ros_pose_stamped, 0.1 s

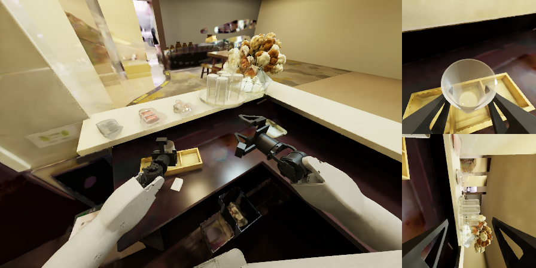R 476 -211 330, 96 28 0, 0 0 100, 88. L 605 84 135, 86 -25 -44, -28 -96 0, 63. Base. Head -17 42. Camera 170 42 618, 71 -22 -67, -30 -95 0
right_pose: {position: {x: 0.4758, y: -0.2109, z: 0.3300}, orientation: {x: 0.427, y: 0.565, z: 0.565, w: 0.424}}
right_gripper: {position: 0.0879}
left_pose: {position: {x: 0.6048, y: 0.0838, z: 0.1346}, orientation: {x: 0.839, y: -0.120, z: 0.525, w: 0.077}}
left_gripper: {position: 0.0626}
base: {forward: 0.0000, left: 0.0000, turn_left: 0.000}
head: {pan: -0.300, tilt: 0.730}

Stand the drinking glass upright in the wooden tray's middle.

right_pose: {position: {x: 0.4757, y: -0.2109, z: 0.3302}, orientation: {x: 0.427, y: 0.565, z: 0.565, w: 0.424}}
right_gripper: {position: 0.0882}
left_pose: {position: {x: 0.6050, y: 0.0838, z: 0.1313}, orientation: {x: 0.839, y: -0.120, z: 0.526, w: 0.076}}
left_gripper: {position: 0.0223}
